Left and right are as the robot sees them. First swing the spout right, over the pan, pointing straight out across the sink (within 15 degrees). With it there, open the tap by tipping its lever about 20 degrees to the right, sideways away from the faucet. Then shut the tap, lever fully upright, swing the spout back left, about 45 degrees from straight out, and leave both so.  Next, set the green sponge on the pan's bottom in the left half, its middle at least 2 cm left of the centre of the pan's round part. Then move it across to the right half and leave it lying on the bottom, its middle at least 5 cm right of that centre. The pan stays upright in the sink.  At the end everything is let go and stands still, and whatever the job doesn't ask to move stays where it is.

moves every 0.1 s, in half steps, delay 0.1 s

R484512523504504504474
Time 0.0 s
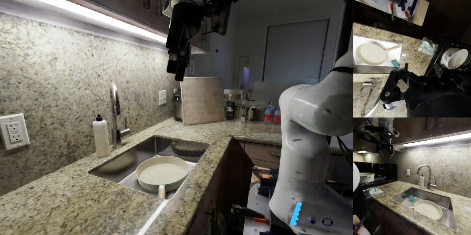C514 R497501359481597484481480404090e629447352

R466522548507506509474
R444540582513512513477
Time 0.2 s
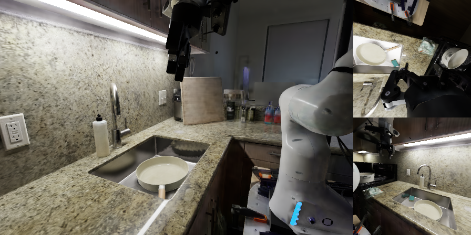C514 R496501360480597484480480404082e628447352

R428554609517514517487
R419564624519514519500
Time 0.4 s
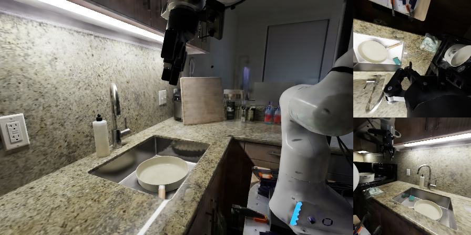C514 R492504365476596488477482404065e626446352

R416566630521514520500
R416566630521514520500
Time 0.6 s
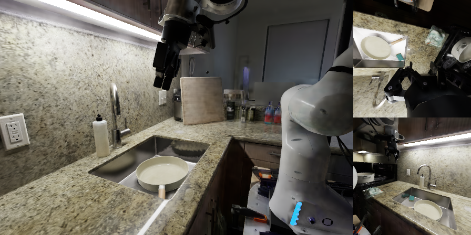C514 R486508374470595493474485405064e623444351

R416564630523514520500
R416564630523514520500
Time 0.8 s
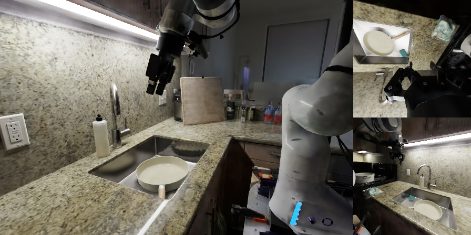C514 R479513383465594499470488405064e618442352

R416562630523514520500
R416564628523514520500
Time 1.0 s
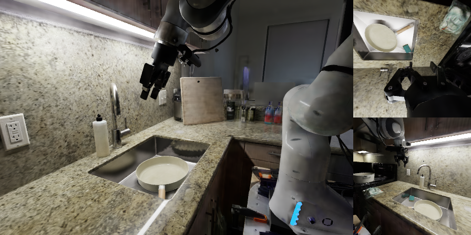C514 R473517392460592505466491406064e611440353

R414564628523514520500
R412564628521514520500
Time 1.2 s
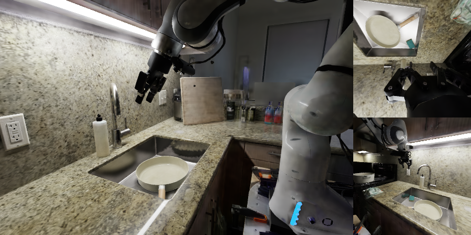C514 R467521402455589512463494407064e604438354

R408564626521514518500
R397556617519512515500
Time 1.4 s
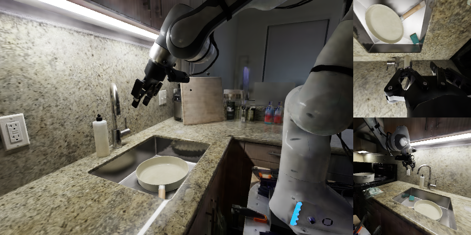C514 R462526411451585518460497409064e596436357

R381548612515512513500
R367536594509506511500
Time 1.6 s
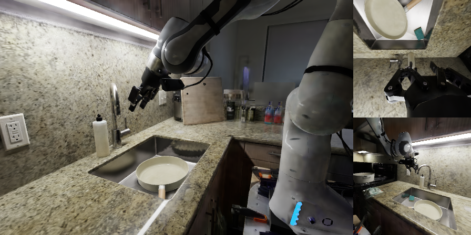C514 R456530419449583524457500410064e586436361

R357528586504502506500
R375520567
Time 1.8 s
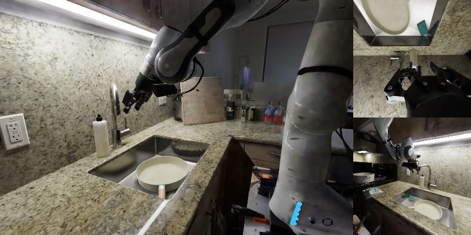C514 R448533426448581527455501411064e577436366

R394512552
R435506543500500504478
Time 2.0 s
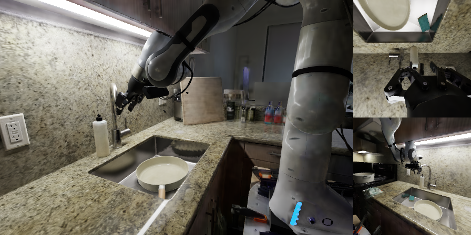C514 R440535431447581527456501410064e569438371

R471502538500500502478
R509496539502498502481
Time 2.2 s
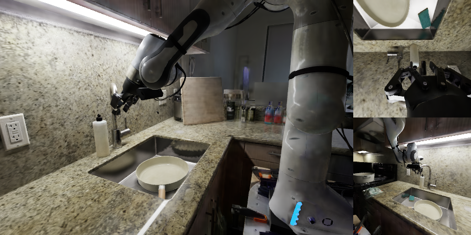C514 R435536433447580527455500411056e565440374

R533494539502494502491
R556492550502492502500
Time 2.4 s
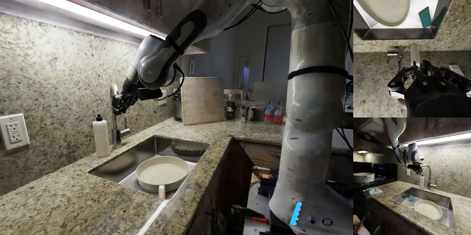C514 R435536435447580526456500410042e564440375

R578492564504490500500
R590490579506492500500
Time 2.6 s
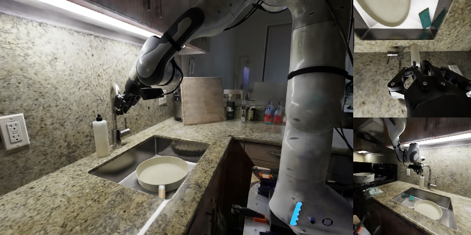C514 R437537437446580524458498409042e565440375

R592490583506492500500
R586490581506492498500
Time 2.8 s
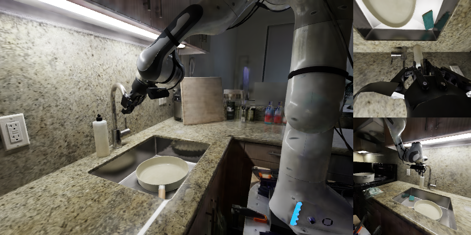C514 R442536442445580523459499409042e566439374

R580492578504492498500
R567492567502492498500
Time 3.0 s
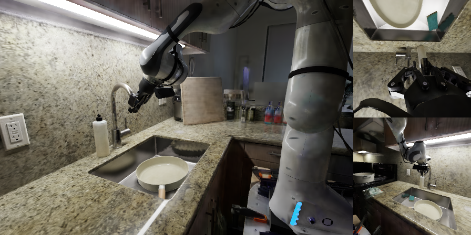C514 R448536448444580524460500408042e568439374

R556492554500492498500
R536492531500492498500
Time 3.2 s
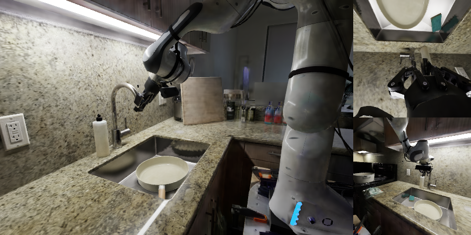C514 R452536454444580524461501408042e569438375

R521492514500494498500
R512490503
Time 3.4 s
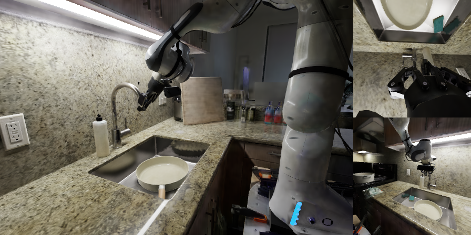C514 R455536457445580524462501408042e569438375

R508492499
R508492499
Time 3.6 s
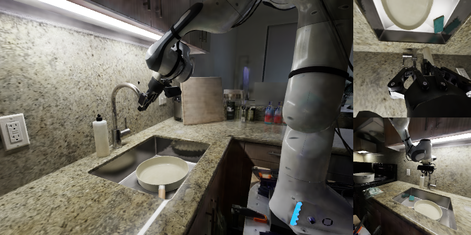C514 R455536457445580524462501408042e569438375

R508492499
R508492499
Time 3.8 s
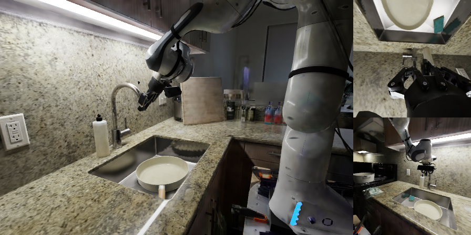C514 R455536457445580524462501407042e569438375

R506492500
R504494500
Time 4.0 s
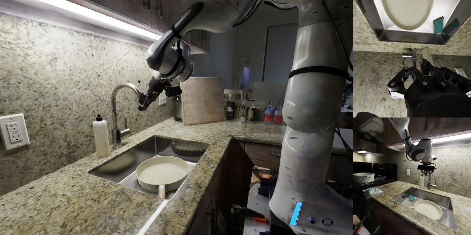C514 R456536457445580523463501407042e570438375

hold
hold
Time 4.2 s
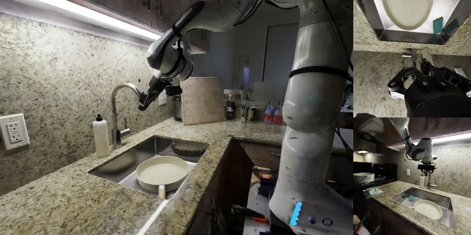C514 R456535457444580523464501407042e570438374

hold
hold
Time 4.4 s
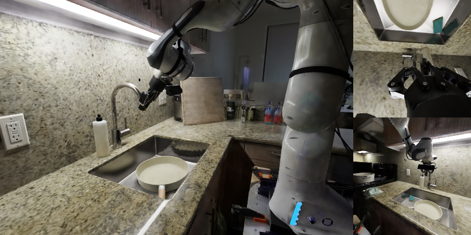C514 R456535457444580523464501407042e571438374

R529510492500496500510
R557518484500494500510
R583528488500490502508
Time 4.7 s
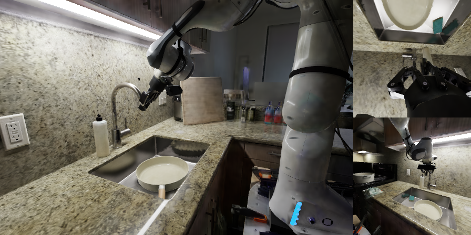C514 R457536457444580522464501407048e571438374

R597530493500486502500
R586530534499478508500
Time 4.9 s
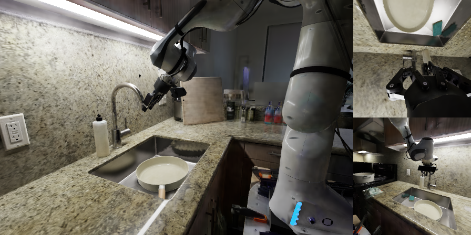C514 R462538457443579520466500406052e573437373

R569530573501472512500
R538538613501466518500
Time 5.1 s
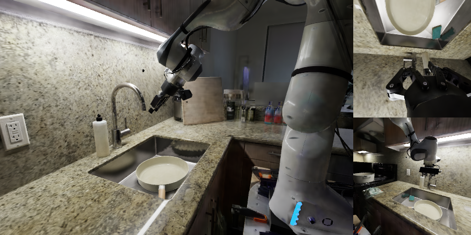C514 R469540459440578517472499404052e575437373

R510546641501464520500
R455562643501466518500
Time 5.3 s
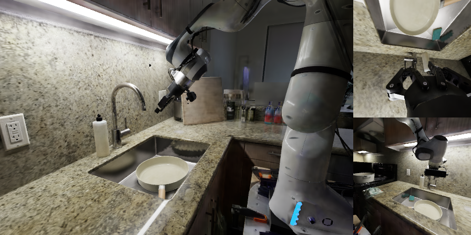C514 R474541465435575511480497402052e575438376

R409578640501470514500
R367588617501476510500
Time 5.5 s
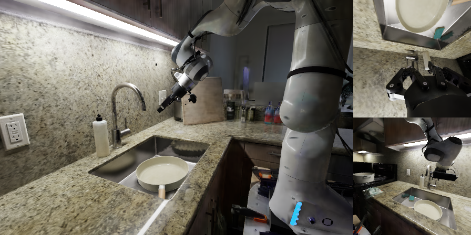C514 R474542475429571505489496401052e570440383

R340594599502480506500
R331594588500482506500
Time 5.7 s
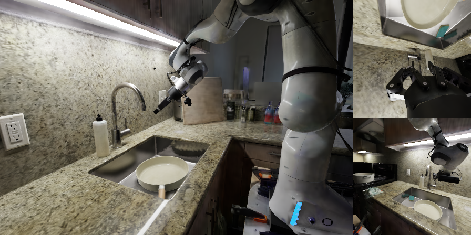C514 R466546482427568501495496400052e563445392

R330590582500484506500
R328580572500488506500
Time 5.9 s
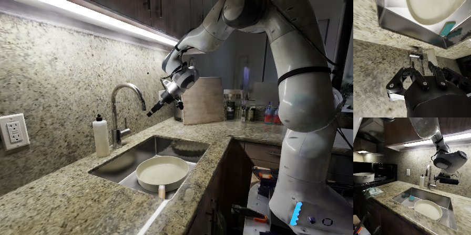C514 R455551487426567497501496400052e556452400

R329574562500490504500
R348562543
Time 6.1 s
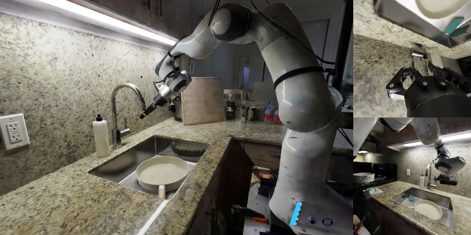C514 R444555491424565494505497400052e549459406

R368550526
R400540517
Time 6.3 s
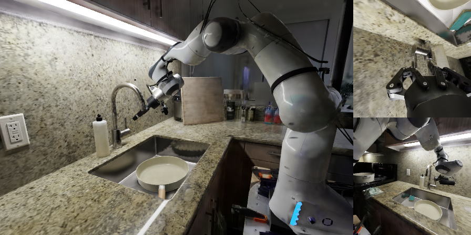C514 R433558493423564493507497400052e544466410

R425530512496502496500
R453528513496504494500
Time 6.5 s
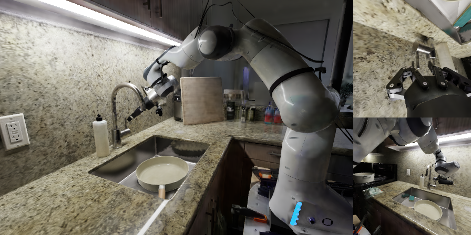C514 R426558494423563492508497400052e540471411

R475528512496504494500
R487530509496504494500
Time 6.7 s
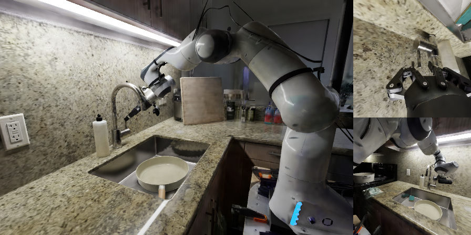C514 R422558494423563492508497400052e539473412

R494532506496504494500
R496532504496504494460
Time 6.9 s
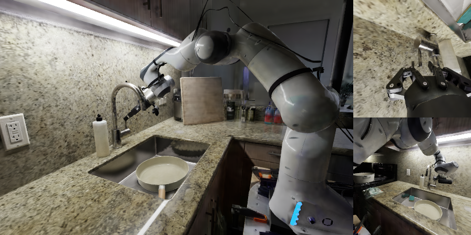C514 R422558495422563492508497400052e538474412

R496532504497504492460
R496530504498504494460
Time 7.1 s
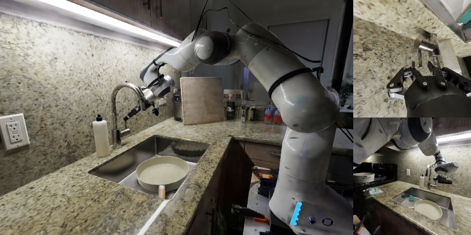C514 R422559495423563492508497400044e538475413

R496520504498502496461
R496510502500502498471
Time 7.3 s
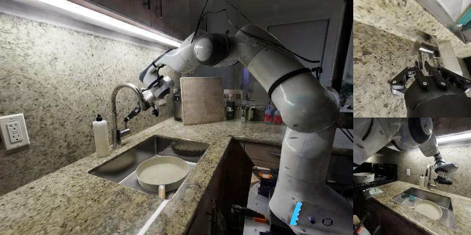C514 R422561495424565492507496400024e538476413

R496502504502502500481
R498498502502502500488
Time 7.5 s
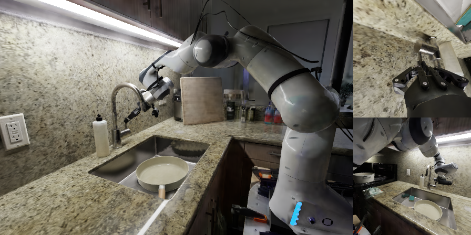C514 R421562495424565491507495400012e537477413

R498498502502502500488
R498498502502502500488
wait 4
R501500508492502505490
R503504514481502511490
R508508523467502518490
